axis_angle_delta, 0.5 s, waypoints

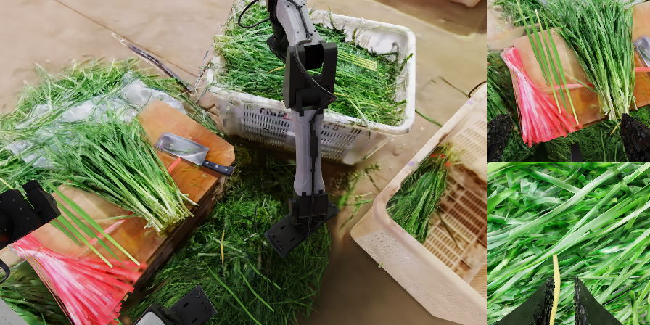R 406 -493 402, -1 -28 -96, -100 -5 3, 19. L 277 248 611, 48 -3 -88, -3 -100 1, 94. Camera -41 12 1066, 34 -24 -91, -60 -80 -1

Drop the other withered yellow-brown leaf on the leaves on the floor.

right position: 0.5 0.1 -0.7; rotation: 0.69 -0.68 0.25 1.5; gripper: 1.8
left position: 0.0 0.0 0.0
